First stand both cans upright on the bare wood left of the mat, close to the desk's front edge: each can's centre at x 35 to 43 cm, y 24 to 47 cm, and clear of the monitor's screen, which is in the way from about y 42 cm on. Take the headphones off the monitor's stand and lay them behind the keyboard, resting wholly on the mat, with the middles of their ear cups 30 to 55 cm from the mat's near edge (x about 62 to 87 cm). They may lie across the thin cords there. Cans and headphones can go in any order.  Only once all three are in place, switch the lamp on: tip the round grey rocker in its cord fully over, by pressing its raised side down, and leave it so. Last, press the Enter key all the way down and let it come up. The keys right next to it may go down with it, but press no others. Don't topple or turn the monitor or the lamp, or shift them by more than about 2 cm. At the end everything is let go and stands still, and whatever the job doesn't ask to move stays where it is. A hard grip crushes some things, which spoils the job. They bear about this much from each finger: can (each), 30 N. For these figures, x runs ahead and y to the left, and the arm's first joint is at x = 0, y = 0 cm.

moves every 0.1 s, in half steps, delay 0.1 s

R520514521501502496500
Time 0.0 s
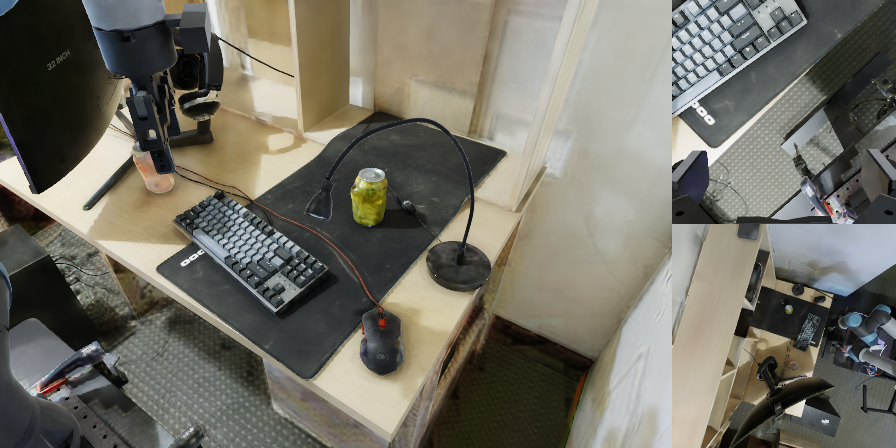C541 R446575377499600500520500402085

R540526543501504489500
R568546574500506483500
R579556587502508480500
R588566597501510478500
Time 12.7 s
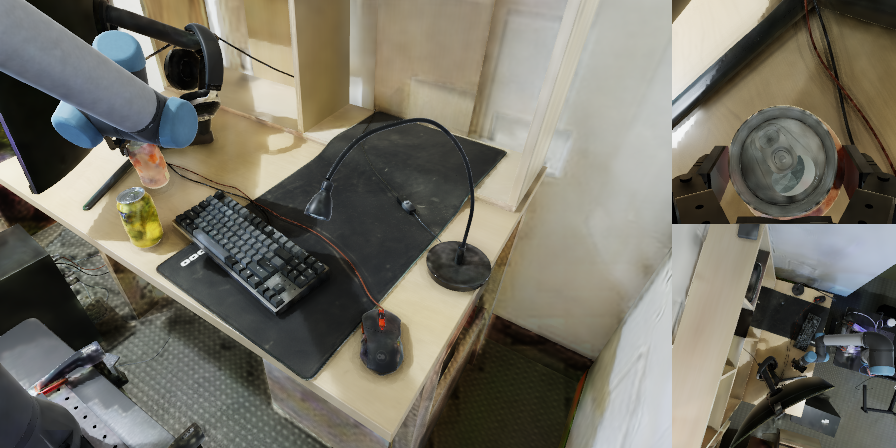C541 R388628470472587541583500556062

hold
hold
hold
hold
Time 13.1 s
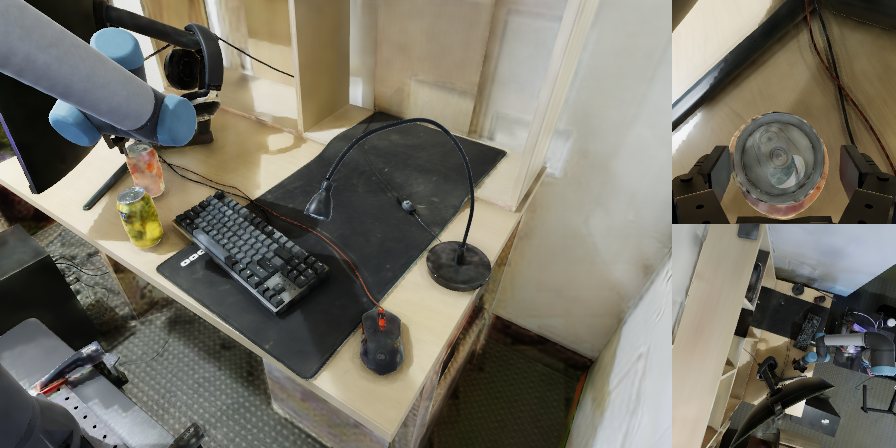C541 R388626469472587541583500556062

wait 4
R496500499500500500523
R493500498500500500523
R493512498500500500521
R494524500500500500508
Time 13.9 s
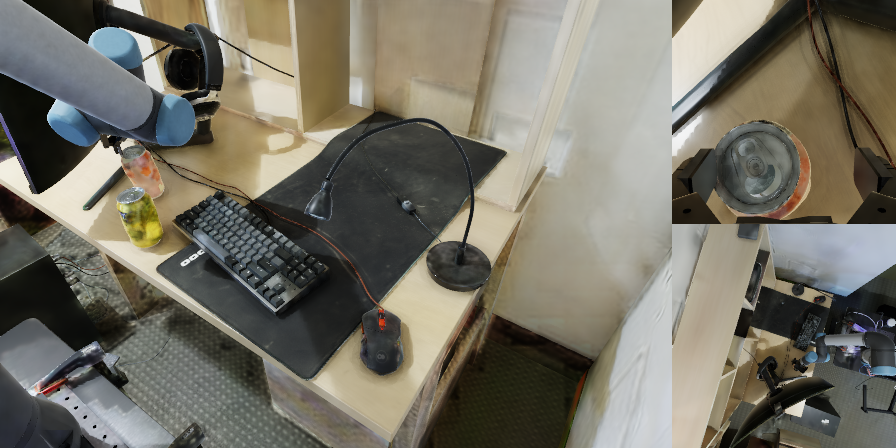C541 R388626469472587541583500556081

R494540502
R493548504
R497536503
R496518501
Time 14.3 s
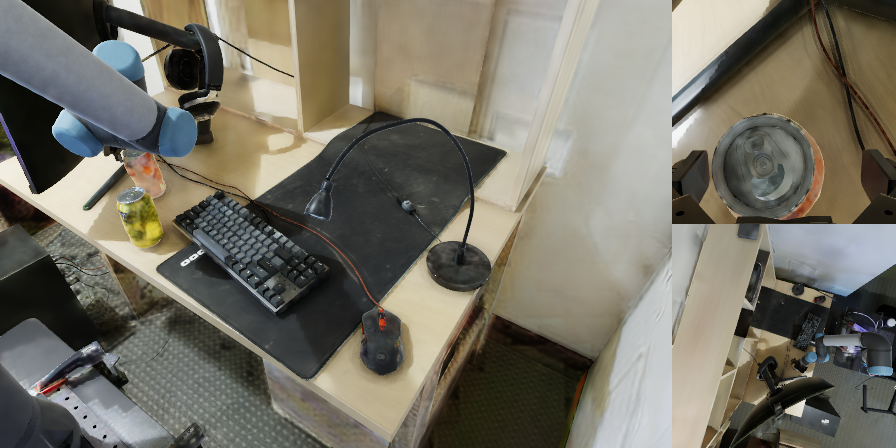C541 R387632469472586542583500556085

R497506499498500501477
R497506499498500501477
R500506500498500501480
R498504501500500500495
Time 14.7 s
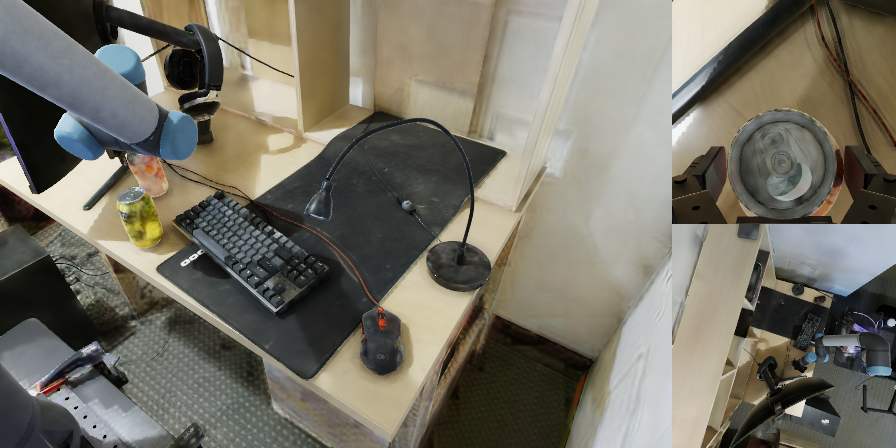C541 R387633469472587541583500556064

R500504500
R500506500
R500504500
R500504500
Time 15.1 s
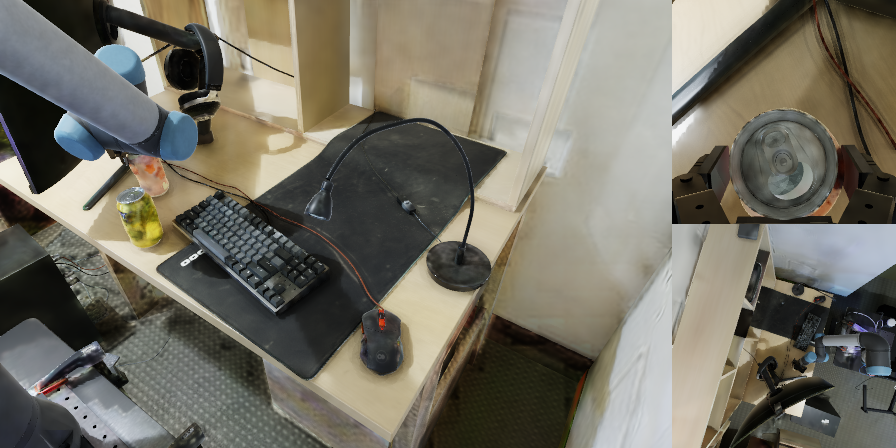C541 R387633470472586542583500556062

R499504498
R499504498
R499504498
R499504498
R499504498
R499504498
R499504498
R499504498
R499504498
R499504498498500501512
R499504498498500501512
R499504498498500501496
R501502502500500500487
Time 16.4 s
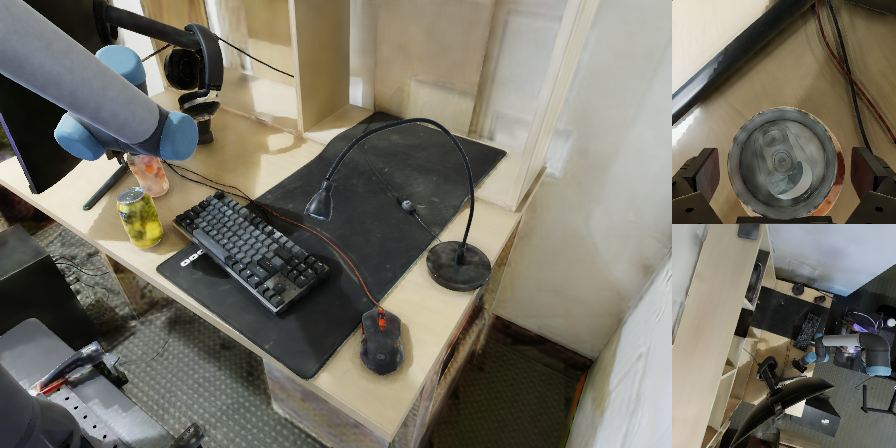C541 R387633469472587541583500556073

R501502502500500500489
R500500500
R499484492
R499468484
